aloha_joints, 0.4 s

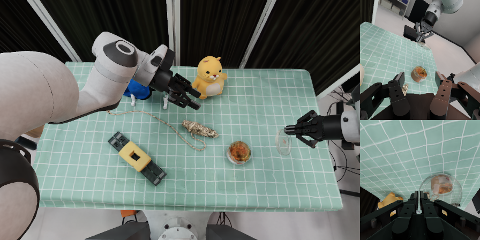R joints -15 9 -18 -135 47 119 -9, 441 -388 147, 17 62 -77, -97 23 -3, 4. L joints 10 24 -23 -113 -59 107 54, 510 -57 230, -31 -85 -43, -87 7 49, 60. Camera 199 -15 845, 36 1 -93, 2 -100 0
[0.177, 0.423, -0.398, -1.967, -1.022, 1.873, 0.939, 0.70, -0.265, 0.160, -0.313, -2.352, 0.828, 2.071, -0.149, 0.05]

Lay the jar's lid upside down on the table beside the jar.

[0.193, 0.435, -0.339, -1.833, -0.836, 1.839, 0.996, 0.61, -0.171, 0.098, -0.278, -2.460, 0.664, 2.349, 0.024, 0.00]
